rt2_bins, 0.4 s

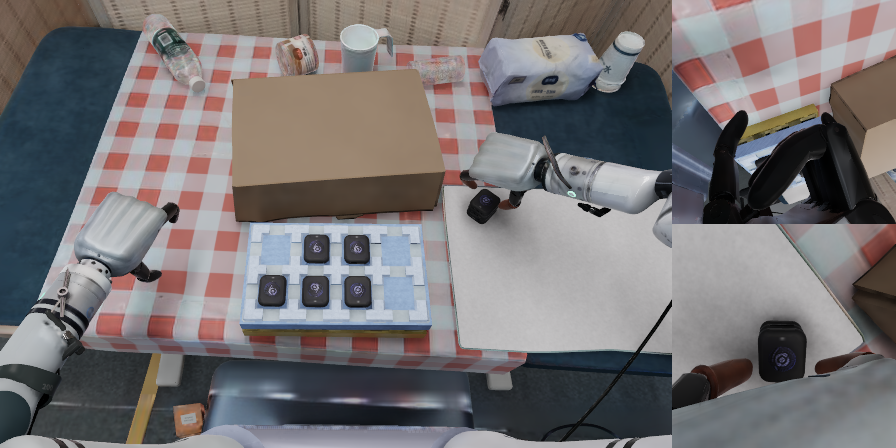R 460 -265 60, 0 0 -100, 67 74 0, 47, tips -5 88 130, -13 126 157, -17 76 90, -33 82 79, -47 83 64. L 327 260 107, 16 -45 -88, 94 -20 27, 74, tips 30 82 134, 44 144 144, 33 86 79, 49 84 69, 60 88 52. Camera 13 15 723, 50 -2 -87, 0 -100 2

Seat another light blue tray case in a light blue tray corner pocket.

0 128 128 122 128 128 126 120 128 128 128 128 128 128 128 128 128 128 128 128 128 128 128 128 128 128 128 128 128 63 128 128 128 128 128 128 128 128 128 128 128 128 128 128 128
